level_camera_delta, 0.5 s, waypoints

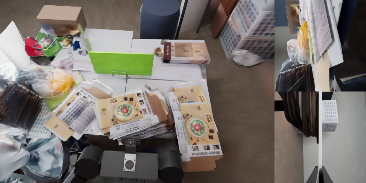R 353 1368 234, 80 -3 60, 0 -100 -4, 4. L -482 1357 312, -19 24 95, 5 97 -23, 32. Camera 1410, 1 86 51, 100 -1 0

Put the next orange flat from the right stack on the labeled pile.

R504491501501500500496 L500500500500500500501
